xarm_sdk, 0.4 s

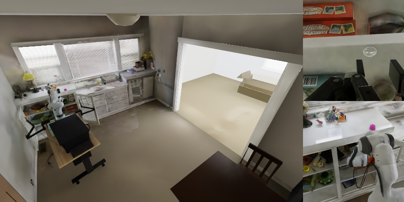R 660 -200 52, 50 -14 -85, 25 97 -1, 35. Camera -2837 270 1842, 61 -60 -51, -70 -71 0
arm.set_servo_cartesian([660.3, -200.0, 52.3, -179.1, 31.2, 165.7])
arm.set_gripper_position(342)

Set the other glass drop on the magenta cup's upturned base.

arm.set_servo_cartesian([670.1, -204.9, 45.0, -180.0, 32.5, 164.8])
arm.set_gripper_position(337)
